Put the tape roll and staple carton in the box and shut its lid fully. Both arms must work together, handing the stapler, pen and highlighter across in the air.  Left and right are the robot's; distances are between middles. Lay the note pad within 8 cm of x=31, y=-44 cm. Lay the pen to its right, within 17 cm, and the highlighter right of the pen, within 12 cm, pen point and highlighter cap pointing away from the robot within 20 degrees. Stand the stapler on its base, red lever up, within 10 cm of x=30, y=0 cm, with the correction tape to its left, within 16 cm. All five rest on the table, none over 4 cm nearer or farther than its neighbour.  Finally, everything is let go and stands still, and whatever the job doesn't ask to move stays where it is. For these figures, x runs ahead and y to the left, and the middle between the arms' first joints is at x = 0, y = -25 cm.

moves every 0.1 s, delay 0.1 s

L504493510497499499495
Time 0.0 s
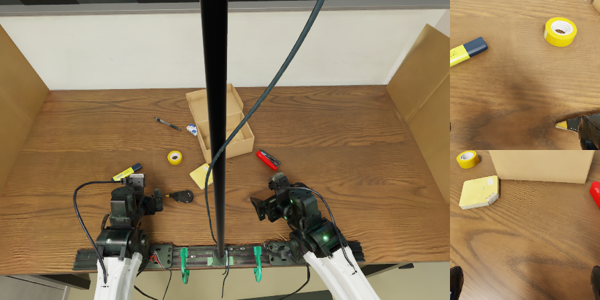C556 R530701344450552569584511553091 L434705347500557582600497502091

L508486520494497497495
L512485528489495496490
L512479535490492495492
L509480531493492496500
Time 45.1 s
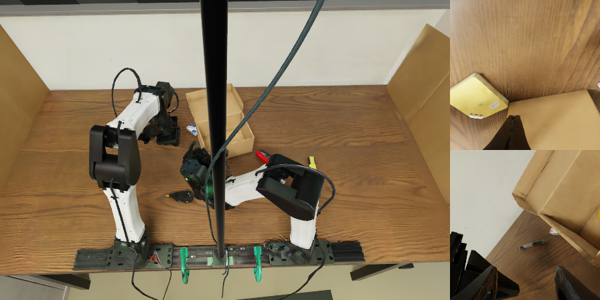C556 R476688381485520597559580492041 L457700389519598501496500600000

R502496501
R501497500
R501497500
R500498500
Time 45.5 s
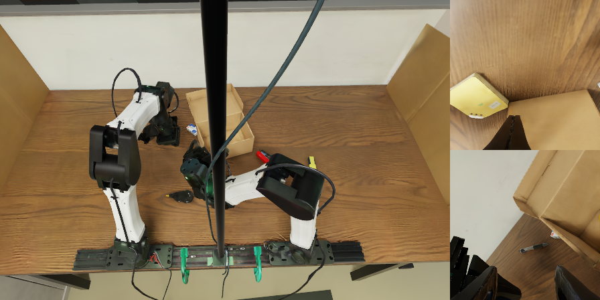C556 R477687382486520597559580492041 L457700389519598501495500600000

R500498500
R500498500
R500498500
hold
R500498500
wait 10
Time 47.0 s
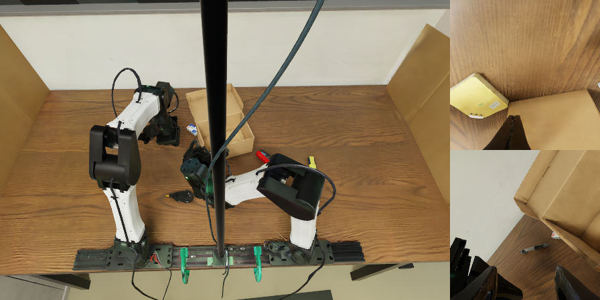C556 R477687382487519597559580492041 L457700389519598501495500600000

hold
L491499512502502504536
L481498524504504508536
L481497526505504508519
L477499533505507510500
L473500537506509513500
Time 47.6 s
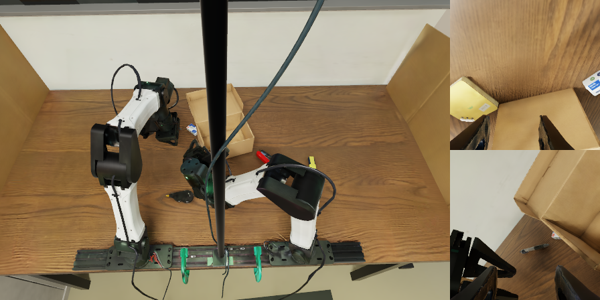C556 R477687382487519597559580492041 L455699394516599504499496600036

L475501537506510512500
L473502536505511514500
L471502539505511515500
L474503534505509513500
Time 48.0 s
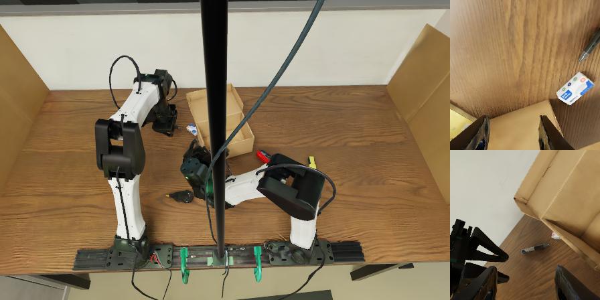C556 R477687382487519597559580492041 L450698404507599510509490599036

L472505534504510514500
L471506537504511515500
L475505530503508513500
L474508527502508513500
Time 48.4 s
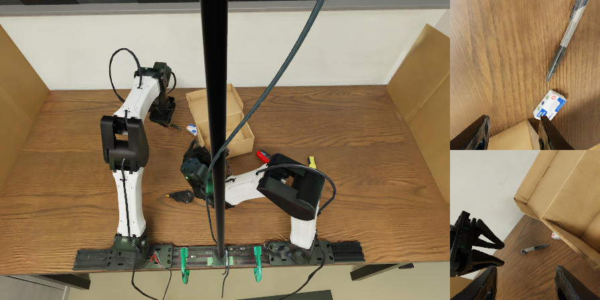C556 R477687382487519597559580492041 L445699415498599515519485597036

L473508531503509514500
L473509536503510516500
L473512534502510517500
L475514532502509516500
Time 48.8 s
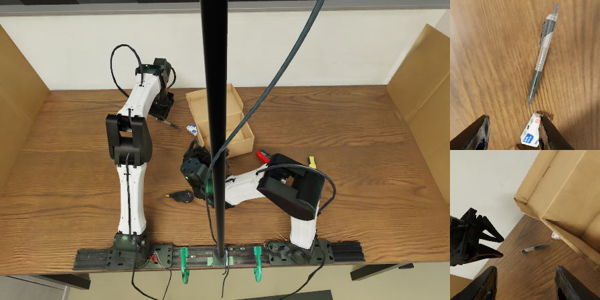C556 R477687382487519597559580492041 L440700424489597520529484594036

L476514529501509516500
L477514526500508515500
L477514525500507515500
L478515523501506514500
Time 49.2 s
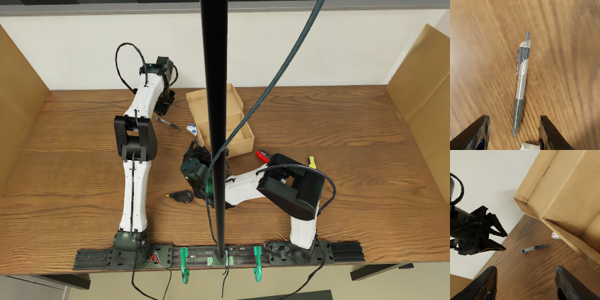C556 R477687382486519597559580492041 L437704433480595523539486591036

L479515522502506513500
L482518515500504510500
L484519509499503508500
L485520505498502507500
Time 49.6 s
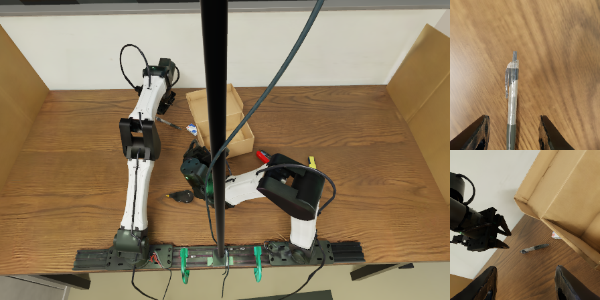C556 R477687382486519597559580492041 L435708438474593526546488588036

L486520501496501506500
L486518498495500505500
L487513500498500505500
L488506504501500504500
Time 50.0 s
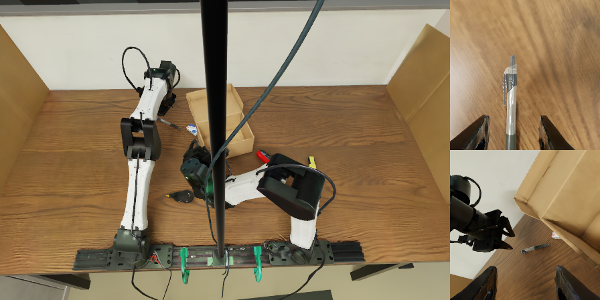C556 R477687382486519597559580492041 L434712439473593526547490587036

L488506502500499504500
L488502501500499504500
L488501502501499504500
L488502501500499504500
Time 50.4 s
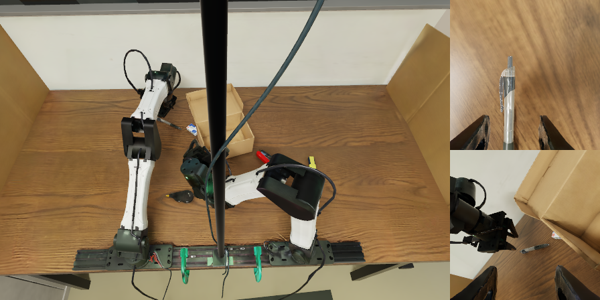C556 R477687382486519597559580492041 L434715440473592527548489587036

L488500499499499504500
L488497500500499503500
L488497500500499504500
L488497500500499504500
